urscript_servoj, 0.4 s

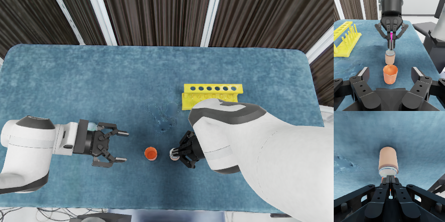R joints 19 2 7 -158 87 143 -14, 306 -10 85, -5 64 -76, -100 -8 0, 1. L joints -5 -1 27 -163 -66 111 116, 296 165 137, 8 -89 -45, -100 -9 1, 75. Camera 137 -2 859, 38 5 -92, 10 -99 -1
servoj([0.3271, 0.0368, 0.1234, -2.7645, 1.5115, 2.4995, -0.2418]) # right
rq_move(251) # right
servoj([-0.0928, -0.0210, 0.4724, -2.8508, -1.1442, 1.9363, 2.0289]) # left
rq_move(30) # left

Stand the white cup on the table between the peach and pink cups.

servoj([0.3247, 0.0769, 0.1239, -2.7358, 1.5141, 2.5019, -0.2528]) # right
rq_move(255) # right
rq_move(31) # left
